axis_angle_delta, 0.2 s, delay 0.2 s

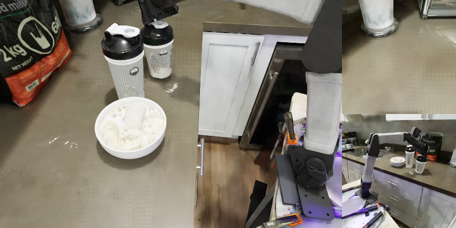R 453 -296 172, 57 -66 -50, -75 -67 3, 39. Camera 317 325 493, 8 -66 -75, -99 -13 0

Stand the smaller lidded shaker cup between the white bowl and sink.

position: -7.9 11.0 8.3; rotation: -0.08 -0.18 0.98 14.6; gripper: 0.0
